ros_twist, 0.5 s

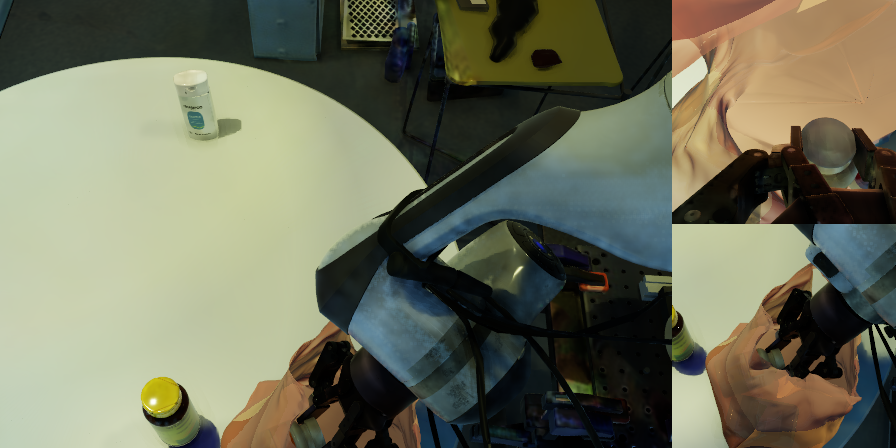R 511 170 33, 55 28 -79, -46 89 0, 40. Camera 473 395 815, 4 -54 -84, -100 -7 0

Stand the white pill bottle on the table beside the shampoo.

twist: {linear: {x: -0.033, y: -0.012, z: 0.026}, angular: {x: 0.03, y: 0.09, z: 0.00}}
gripper: {position: 0.001}
